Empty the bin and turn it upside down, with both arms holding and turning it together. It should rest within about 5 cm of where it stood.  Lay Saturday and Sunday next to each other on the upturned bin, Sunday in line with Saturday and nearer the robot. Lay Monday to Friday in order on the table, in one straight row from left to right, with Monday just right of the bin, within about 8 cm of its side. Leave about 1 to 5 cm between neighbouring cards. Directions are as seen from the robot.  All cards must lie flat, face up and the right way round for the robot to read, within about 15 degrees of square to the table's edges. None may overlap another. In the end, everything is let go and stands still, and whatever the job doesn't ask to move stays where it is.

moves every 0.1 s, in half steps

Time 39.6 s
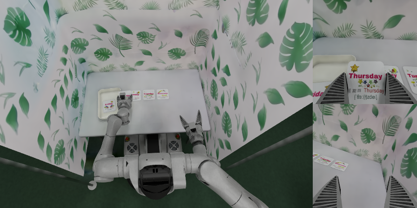C562 R558785385492531595594471518119e602738234 L440819441488562577599503513093e410785305

L634500544502512498500
L631506546502508498500
L625510547
L623514547502502498500e589502552
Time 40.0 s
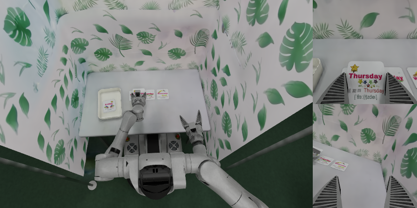C562 R558785385492531595594471518119e602738234 L466822449492562578600503508093e423786317

L616524544496502497500e595496549
L619534538491504495500
L574536525485502496500
L526540513481500496500
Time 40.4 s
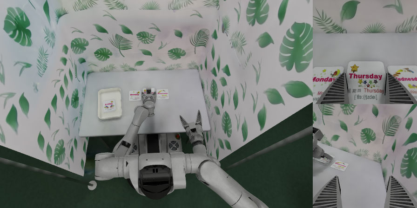C562 R558785385492531595594471518119e602738234 L483831454494569572600502506093e438784326

L501526506488498497500e528494511
L500512504e522502495
L510506499
L504504498
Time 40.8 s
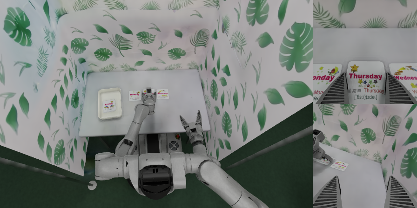C562 R558785385492531595594471518119e602738234 L483834455494571570600502506093e441783327

hold
hold
hold
L498500502502500498514
L498500502502500500510
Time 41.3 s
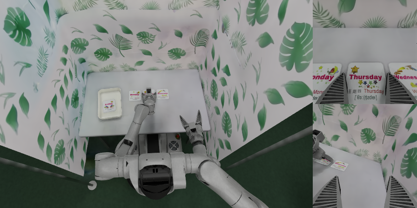C562 R558785385492531595594471518119e602740236 L483834454494571570600502506099e440784326

R478512519500502502500 L492474499510500501506
R456522538501502506500e503594558 L487448496518500500500
R428528569501502508500e495646605 L449448478518500500500
R414532589501504510500 L414458460514498500500e454530425
